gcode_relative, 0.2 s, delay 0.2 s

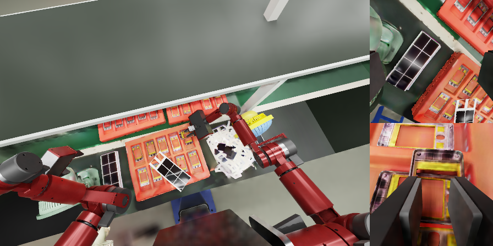R 472 -80 74, -8 67 -74, 99 13 0, 21. L 419 430 299, 27 1 -96, 64 -75 17, 78. Camera 275 -8 904, 30 -8 -95, -25 -97 0

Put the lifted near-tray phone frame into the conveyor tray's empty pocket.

T1 G91 G1 X0.1 Y-0.9 Z7.7 A-0.3 B0.1 C0.0 S27.8
